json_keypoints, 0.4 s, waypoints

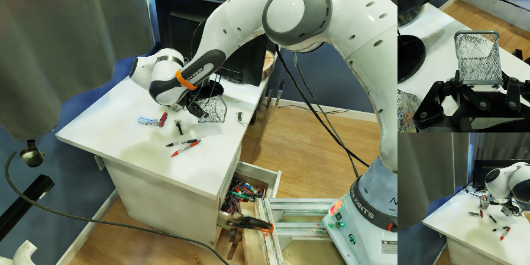R 478 405 97, 25 -66 -71, -94 -33 -2, 76. Camera -293 417 712, 72 1 -69, 0 -100 -1
{"arm": {"points": [448.2, 484.1, 182.3, 523.3, 420.9, 98.3, 433.1, 389.2, 96.0]}}

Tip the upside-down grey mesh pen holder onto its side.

{"arm": {"points": [415.1, 486.4, 124.4, 497.0, 419.6, 60.9, 451.5, 387.3, 60.8]}}
